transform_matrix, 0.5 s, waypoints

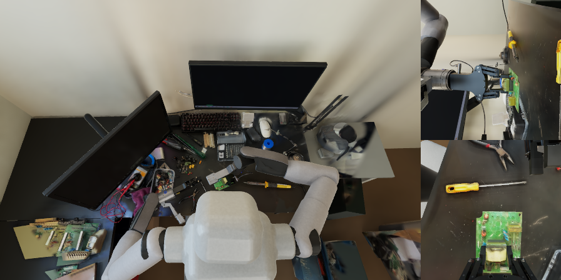R 282 -27 81, -9 24 -97, 93 37 0, 29. L 281 108 109, 43 -90 0, 0 0 -100, 25. Camera 13 50 1192, 41 0 -91, -2 -100 -1
right matrix: -0.354 0.931 -0.094 0.282 0.899 0.366 0.239 -0.027 0.257 -0.001 -0.967 0.081; gripper: 0.029
left matrix: -0.905 -0.002 0.426 0.281 -0.426 -0.004 -0.905 0.108 0.004 -1.000 0.003 0.109; gripper: 0.025

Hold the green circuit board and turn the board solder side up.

right matrix: -0.384 0.918 -0.101 0.319 0.886 0.397 0.239 -0.057 0.259 0.002 -0.966 0.110; gripper: 0.000
left matrix: -0.906 -0.002 0.423 0.297 -0.423 0.001 -0.906 0.046 0.001 -1.000 -0.001 0.103; gripper: 0.024
